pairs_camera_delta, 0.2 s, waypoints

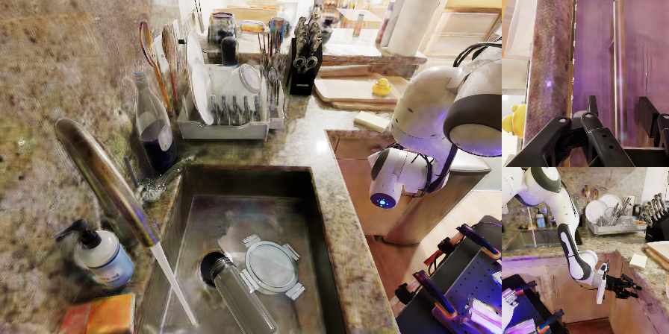R 576 -70 965, 52 -51 69, -1 80 60, 44. Camera 669, 2 -73 -68

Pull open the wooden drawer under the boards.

position x=+3 y=+7 z=+6 rotation rx=-2.0 ry=-1.3 rz=-0.1 grip=-1
